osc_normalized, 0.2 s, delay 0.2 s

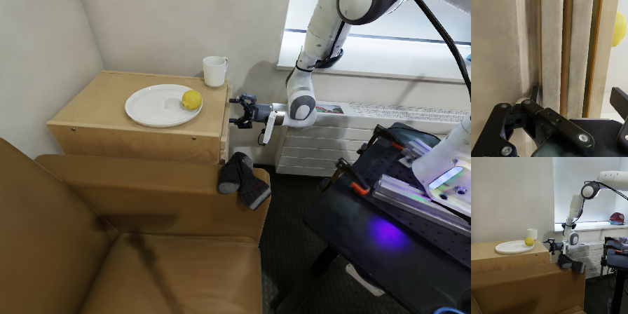R 665 110 152, 68 73 3, -1 -3 100, 89. Camera 90 630 662, 50 -51 -70, -67 -74 6

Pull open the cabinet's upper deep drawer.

[-0.018, -0.022, 0.016, 0.000, 0.000, 0.000, -1.00]
